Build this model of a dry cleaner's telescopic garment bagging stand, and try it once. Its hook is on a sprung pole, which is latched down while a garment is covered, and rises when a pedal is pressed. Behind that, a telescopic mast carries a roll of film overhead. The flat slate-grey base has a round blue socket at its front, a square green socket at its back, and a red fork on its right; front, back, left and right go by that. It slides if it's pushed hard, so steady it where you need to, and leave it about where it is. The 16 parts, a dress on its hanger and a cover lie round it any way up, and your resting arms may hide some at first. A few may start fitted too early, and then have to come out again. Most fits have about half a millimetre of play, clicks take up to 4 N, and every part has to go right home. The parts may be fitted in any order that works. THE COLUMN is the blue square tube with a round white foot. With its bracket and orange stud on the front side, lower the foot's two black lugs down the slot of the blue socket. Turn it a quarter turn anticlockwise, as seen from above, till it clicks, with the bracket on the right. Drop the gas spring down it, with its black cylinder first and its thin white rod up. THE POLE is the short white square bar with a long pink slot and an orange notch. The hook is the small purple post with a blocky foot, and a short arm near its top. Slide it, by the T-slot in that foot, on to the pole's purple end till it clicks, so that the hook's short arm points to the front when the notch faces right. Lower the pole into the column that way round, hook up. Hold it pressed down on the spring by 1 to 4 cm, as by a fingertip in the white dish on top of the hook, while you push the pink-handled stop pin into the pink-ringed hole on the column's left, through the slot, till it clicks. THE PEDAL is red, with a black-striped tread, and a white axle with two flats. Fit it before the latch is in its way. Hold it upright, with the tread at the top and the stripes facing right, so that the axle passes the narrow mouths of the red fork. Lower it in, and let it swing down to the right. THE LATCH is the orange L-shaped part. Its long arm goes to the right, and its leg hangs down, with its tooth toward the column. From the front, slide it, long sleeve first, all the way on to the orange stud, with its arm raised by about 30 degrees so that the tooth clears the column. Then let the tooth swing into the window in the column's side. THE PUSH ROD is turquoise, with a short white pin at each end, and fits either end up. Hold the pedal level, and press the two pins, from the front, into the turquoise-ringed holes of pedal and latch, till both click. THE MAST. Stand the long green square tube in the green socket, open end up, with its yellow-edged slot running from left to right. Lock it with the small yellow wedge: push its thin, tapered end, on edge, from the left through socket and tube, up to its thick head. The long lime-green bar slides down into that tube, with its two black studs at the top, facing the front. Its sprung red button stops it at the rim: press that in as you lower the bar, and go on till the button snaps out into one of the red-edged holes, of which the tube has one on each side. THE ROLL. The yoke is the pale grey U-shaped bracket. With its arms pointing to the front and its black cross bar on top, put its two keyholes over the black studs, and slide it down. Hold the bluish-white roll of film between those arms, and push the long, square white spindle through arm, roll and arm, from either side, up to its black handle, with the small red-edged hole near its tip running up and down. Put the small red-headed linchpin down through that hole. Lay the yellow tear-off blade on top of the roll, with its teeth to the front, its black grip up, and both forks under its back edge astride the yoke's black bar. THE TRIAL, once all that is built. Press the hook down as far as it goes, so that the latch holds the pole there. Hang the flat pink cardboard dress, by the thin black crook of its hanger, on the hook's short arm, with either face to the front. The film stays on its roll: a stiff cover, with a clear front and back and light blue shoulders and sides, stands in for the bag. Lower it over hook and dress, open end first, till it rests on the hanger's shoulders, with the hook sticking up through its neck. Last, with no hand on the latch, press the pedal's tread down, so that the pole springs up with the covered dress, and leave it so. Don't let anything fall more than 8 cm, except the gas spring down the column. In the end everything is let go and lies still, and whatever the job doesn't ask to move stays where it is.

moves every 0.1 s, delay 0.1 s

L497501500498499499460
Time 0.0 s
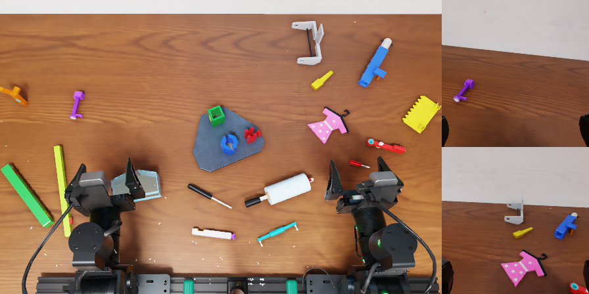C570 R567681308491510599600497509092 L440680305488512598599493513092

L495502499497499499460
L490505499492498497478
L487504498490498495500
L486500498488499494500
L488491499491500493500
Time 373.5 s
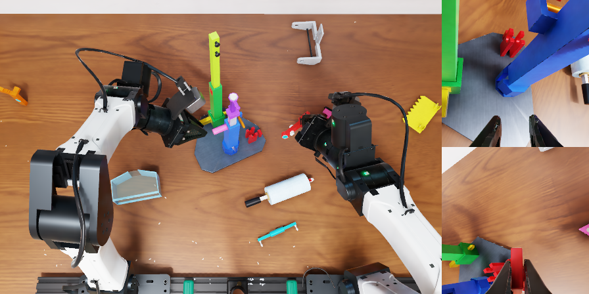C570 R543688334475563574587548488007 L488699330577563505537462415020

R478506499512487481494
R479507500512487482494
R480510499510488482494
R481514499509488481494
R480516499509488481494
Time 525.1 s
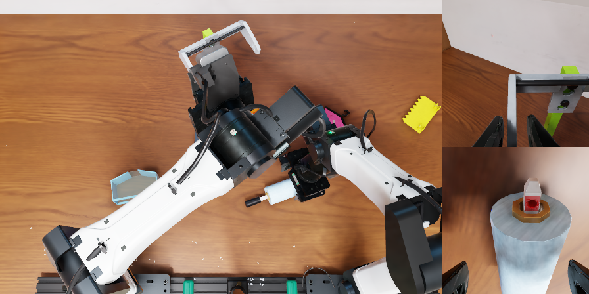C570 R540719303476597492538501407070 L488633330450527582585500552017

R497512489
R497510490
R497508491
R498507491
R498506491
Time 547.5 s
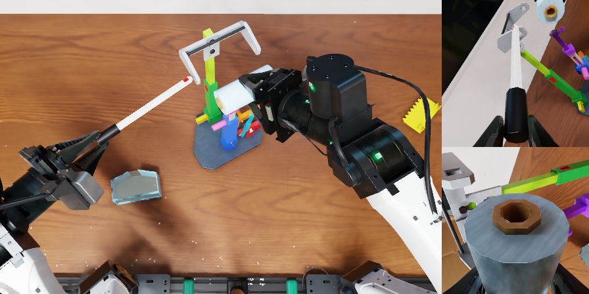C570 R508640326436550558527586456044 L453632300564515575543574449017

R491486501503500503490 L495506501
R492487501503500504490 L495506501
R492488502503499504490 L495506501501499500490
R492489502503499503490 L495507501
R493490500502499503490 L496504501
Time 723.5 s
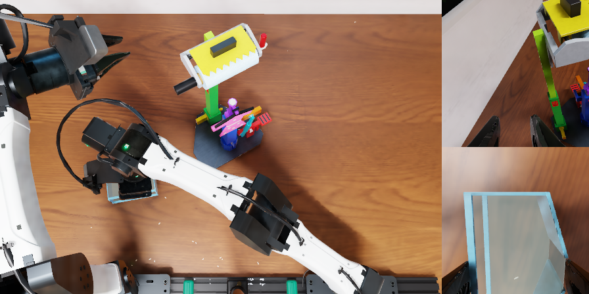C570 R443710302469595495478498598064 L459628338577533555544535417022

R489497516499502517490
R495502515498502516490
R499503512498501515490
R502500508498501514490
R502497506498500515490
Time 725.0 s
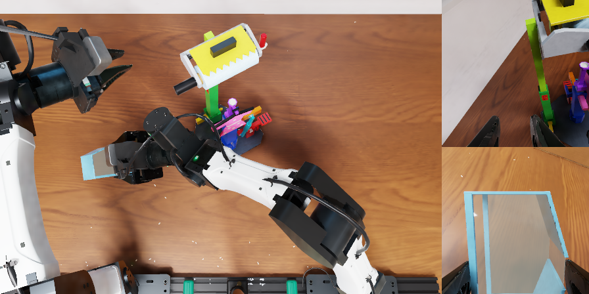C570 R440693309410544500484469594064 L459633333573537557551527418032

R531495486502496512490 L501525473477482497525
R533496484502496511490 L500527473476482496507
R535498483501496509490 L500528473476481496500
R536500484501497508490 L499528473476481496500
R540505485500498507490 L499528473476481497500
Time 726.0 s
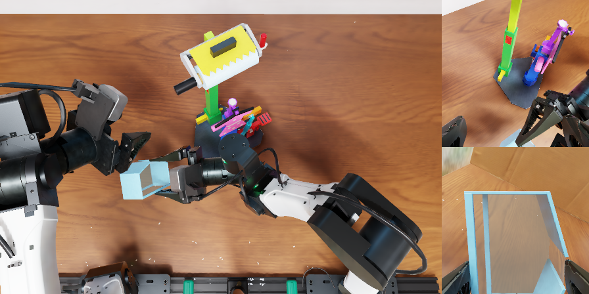C570 R466686298401516495488455588064 L461651311554563557580484442067

R536520498493504498490 L499521478482485497500
R530519499492504498490 L499523475480483497500
R520514500494503498490 L499527472478482497500
R513512500495503498490 L499527472477481497500
R508510500496502498490 L498527473478481498500
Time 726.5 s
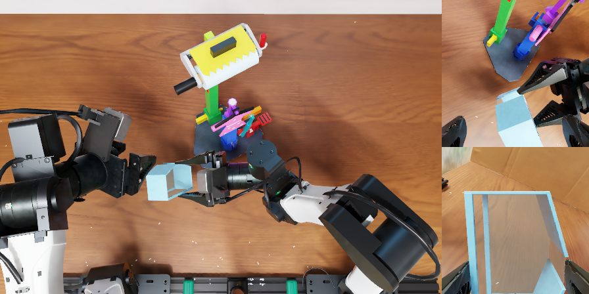C570 R475689298401516497491458591064 L462658301548572550587471460067

R507510500496502498490 L498525476479481498500
R506511500496502498490 L497519482484484499500
R507511501496502498490 L498518488487487499500
R505509501497502498490 L500518492489490499500
R503506501 L501518493490492500500
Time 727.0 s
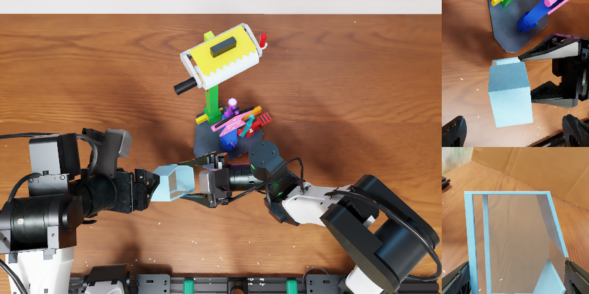C570 R477691298401517498491461592064 L463667292542581541591462483067

R501504501 L501515495493493500500
R501503501 L501511498495494500500
R500503501 L501509501497495500500
R500503501 L501509502497496500500
R500502501 L501509502498497501500
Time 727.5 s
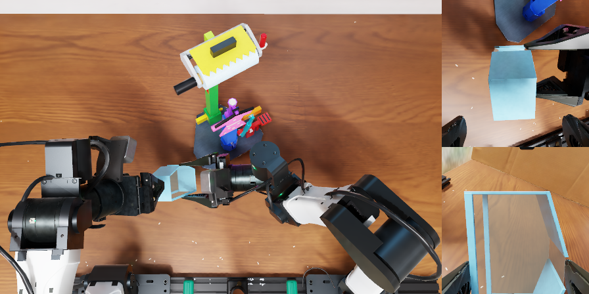C570 R477691298401517498491462592064 L464671291541583538591460490067

R500502501 L502509503498498501500
R500502501 L501506502
R500502501 L499504501
R500502500 L499503502
L499502502
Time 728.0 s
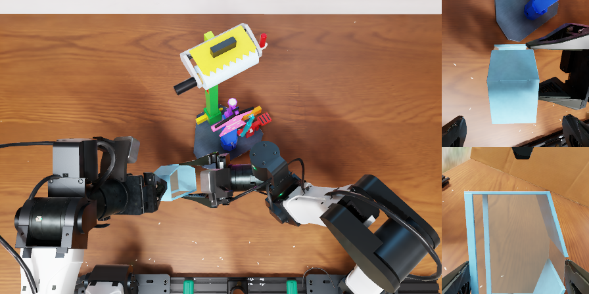C570 R477691298401517498492461592064 L465673291540584537591460491067

L499503501
L499503501
L499502501
hold
hold
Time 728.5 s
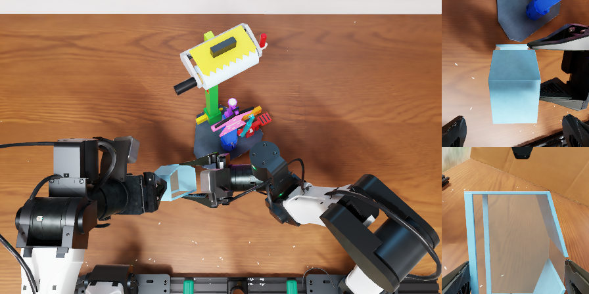C570 R477691298402517498492462592064 L465674291540584537591460492067

hold
hold
L502503501
L503506502
L504511503
L505515505
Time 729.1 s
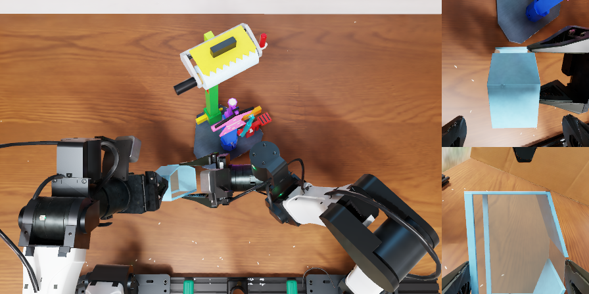C570 R477692298402517498492462592064 L465675292540584538592461491067

L505515505
L505515503
L502510501
L502509501
L502509503
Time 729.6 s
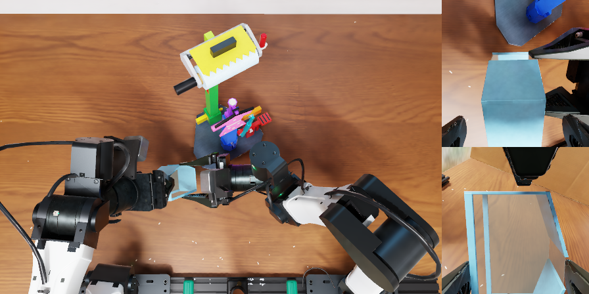C570 R477692298402517498492462592064 L467679294540583538591461491067

L503509502
L502510501
L502509502
L502508502
L501507501
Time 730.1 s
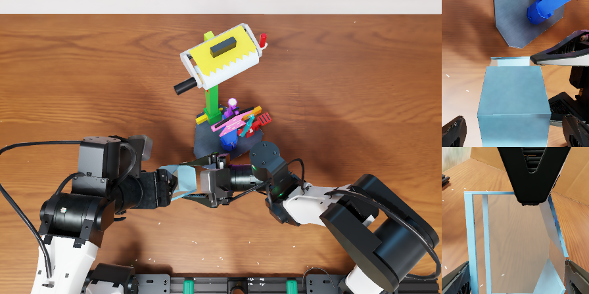C570 R477692298402517498492462592064 L469682296540583539591460491067

L501506500
L500505500
L500503500
L500502500
L500502500
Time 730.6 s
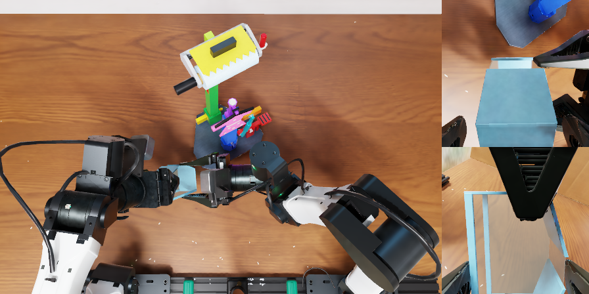C570 R477692298402517498492462592064 L469684296539584537592460492067

hold
hold
L500501499500500501460
L500501499500500500460
L500500500500500500460
L500500500500500500460
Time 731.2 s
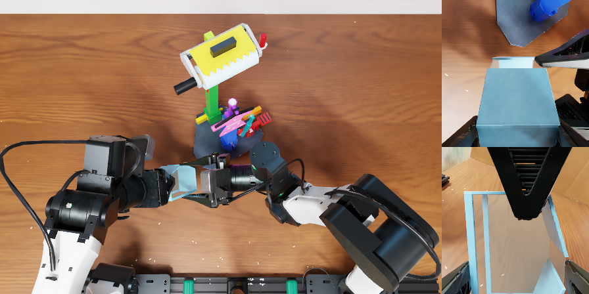C570 R477692298402517498492462592064 L469684296539584537592461492046

L500500500500500500460
L500500500500500500460
hold
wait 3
R500500500500500501514
R500499500500500501512
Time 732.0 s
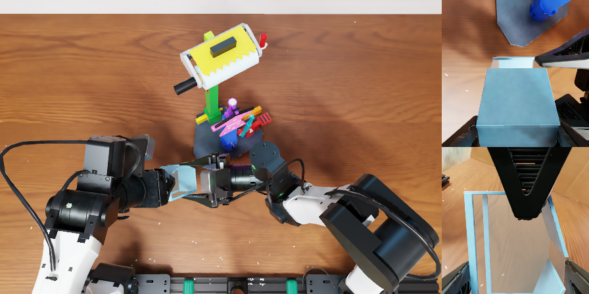C570 R477692298402517498492462592065 L469684296539584537592461492046

R500500500500500500510
hold
hold
hold
hold
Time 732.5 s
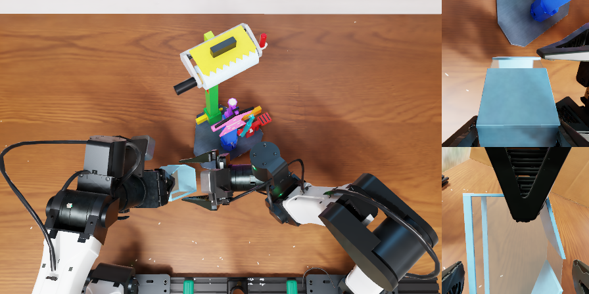C570 R477691298401517498492461592076 L469684296539584537592461493046

hold
hold
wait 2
R504498500 L500500500
R508498499 L500501499
R518496499
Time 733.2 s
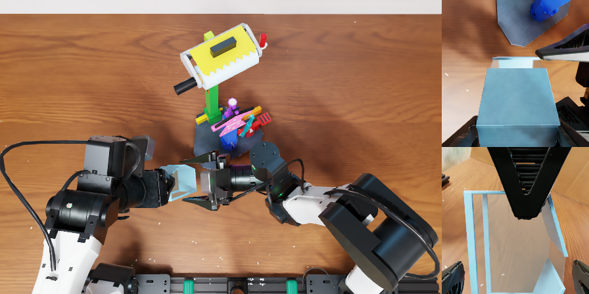C570 R477692298402518498492462592076 L469684296539584537592461493046

R527491499
R535483501501501502500
R537479502500503503500
R537475504498506503500
R536474506495509503500
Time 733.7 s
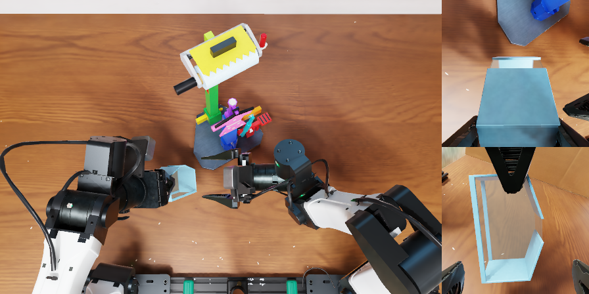C570 R490690300402519504497466594076 L469685296539585537592461493046

R526478504495508503500
R526477506493509504500 L499496499
R529478508490512503500 L498493497502500500490
R526480508492511503500 L498492497
R529475510492512504500 L498481490507504499490
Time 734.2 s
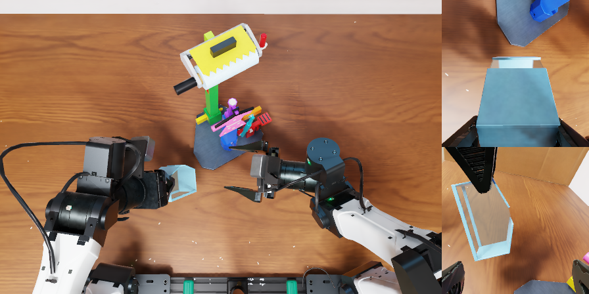C570 R502682303403518517512474596076 L469684296539584538592461492046

R534477512489515504500 L497472485512507498490
R540471514488518504500 L499460485518511497490
R540468514489519505500 L502454486522514497490
R538467516490518505500 L506451490524516497490
R536464519492518505500 L509450491525517497490
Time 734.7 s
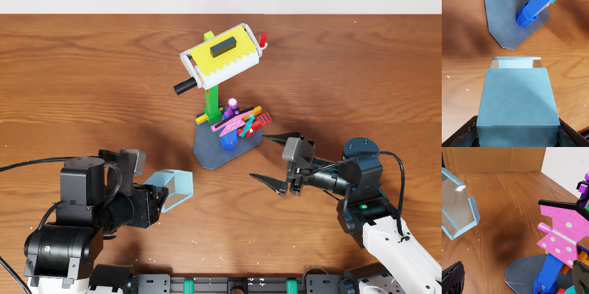C570 R517674308409520535534491594076 L468674289544576549590461479046

R527467517496514504500 L512453493525518497490
R519471513499510503500 L514455494525518496490
R511479509500506502500 L517457497525518496490
R506483507502504501500 L520457499526518496490
R503484506503502501500 L521459502526518496490
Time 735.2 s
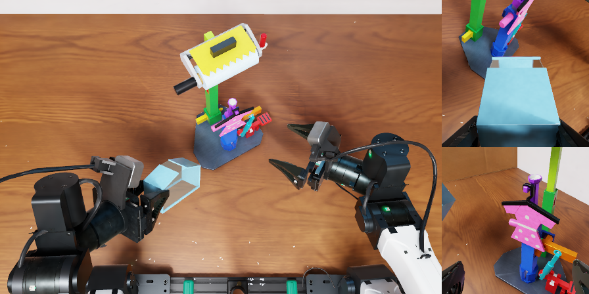C570 R526669312414522546547501588076 L471661288556558560582468454046

R502485505504502501500 L522463503525517496490
R502485505504502501500 L525471505523517497490
R502485505503501501500 L527480506520516497490
R502487504503501501500 L527489510517515497490
R501492502 L526492514516513496490
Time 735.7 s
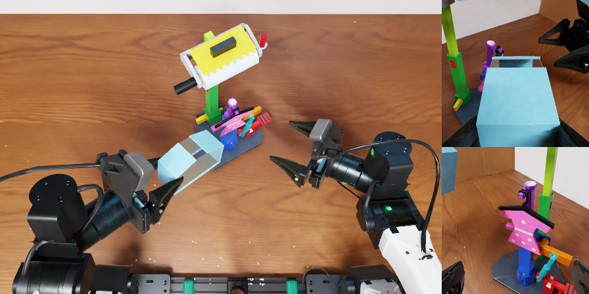C570 R527666313415521548549500587076 L480647292571531564569489429046

R500498500 L528496518515513496490
L530502522513512497490
L531507526511512498490
L530509527510511498490
L522510521507508500490
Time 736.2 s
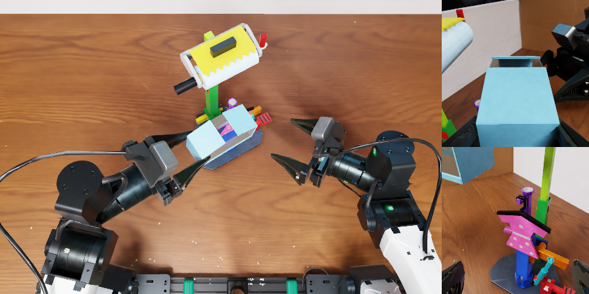C570 R527665313415520548549500587076 L491642302582508556555510417046

L519512518505506500490
L516509517506505500490
L515508516506505500490
L513510514504505501490
L509509508502504502490
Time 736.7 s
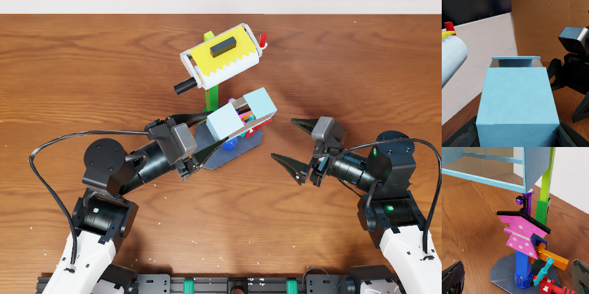C570 R527665313415520548549500587076 L498644311586500550549517415046

L505508507501502502490
L503505506
L502505508502501501490
L501506509
L500506509
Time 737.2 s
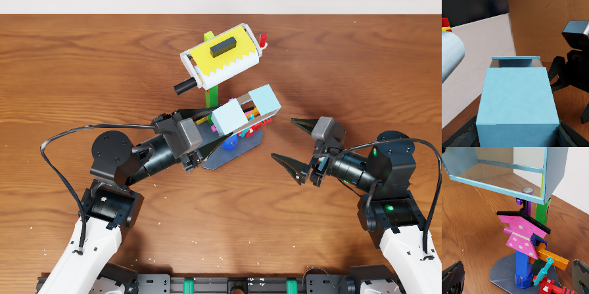C570 R527665313415520548549500587076 L500646313588500548547519414046

L499506508
L498505508
L497503507
L498503506
L498502505
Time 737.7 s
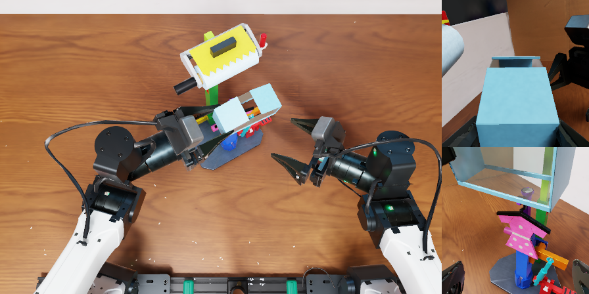C570 R527665313415520548549500587076 L500648315588500547546518413046

L498501504
L498501504
L498501505
L498501504
L499500503
L500498501
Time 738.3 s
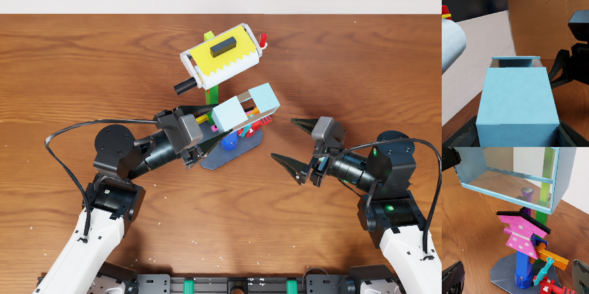C570 R527665313415520548549500587076 L500649316588501548547519413046

L500497500
L500497500
L500497500
L500497500
L500497500
L500497501
L500497500
L500497501
L500497501
L500497500
L500497500
L500498500
hold
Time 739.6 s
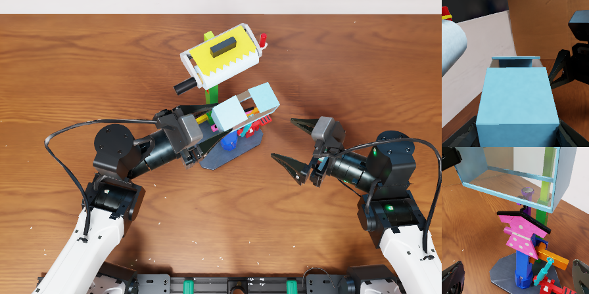C570 R527665313415520548549500587076 L500649316588501547546519414046

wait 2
L499501502
L499503503
L497505506
L496508509
L495509510
L496509508500502500490
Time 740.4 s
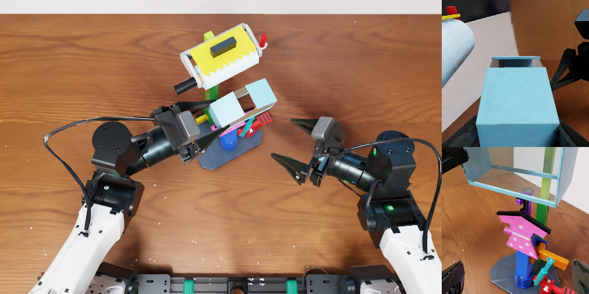C570 R527665313415520548549500587076 L498649318588500548547520414046

L498506505
L499507504
L498507504
L497507506
L498506506
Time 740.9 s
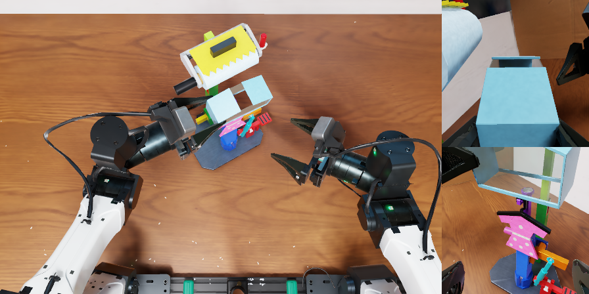C570 R527665313415520548549500587076 L497651321588499547546521414046

L498505505
L499504502
L500503501
L501503500
L501503501
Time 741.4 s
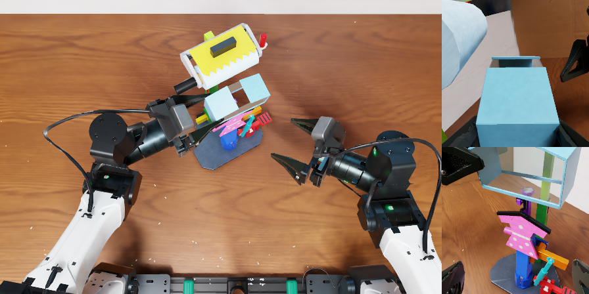C570 R527665313415520548549500587076 L496652322588499547546521414046

L500503501
L500503501
L500502500
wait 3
L500502500
L500503500
L500507500
L500510500
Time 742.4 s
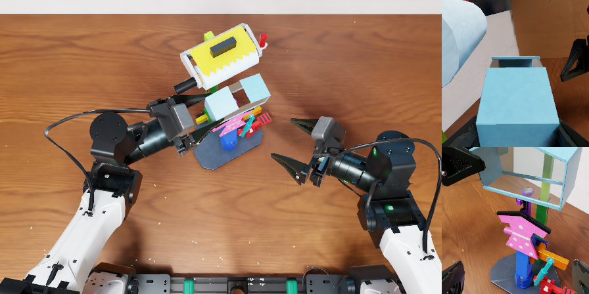C570 R527665313415520548549500587076 L496652323589499546545521414046

L500514500498501500490
L500518499497501501490
L499518498495501501490
L499518497495501501490
L499519497496500500490
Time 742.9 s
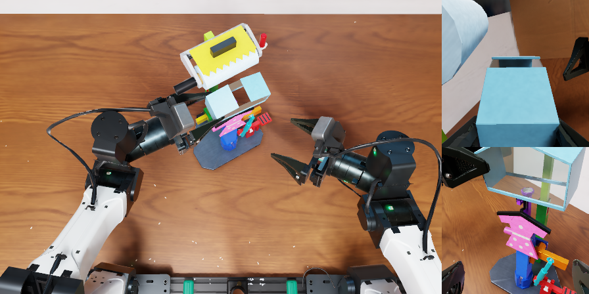C570 R527665313415520548549500587076 L496653324589498546545523413046

L499519497496500500490
L499520496494500500490
L499519497494500500490
L499517496495500500490
L499517496495500501490
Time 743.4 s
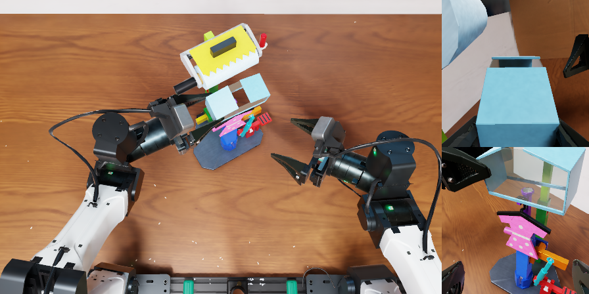C570 R527665313415520548549500587076 L496655324589498545545522413046

L499515496495500501490
L499515496496500501490
L499515496496500501490
L499515496495500501490
L499511497496500501490
L499507498
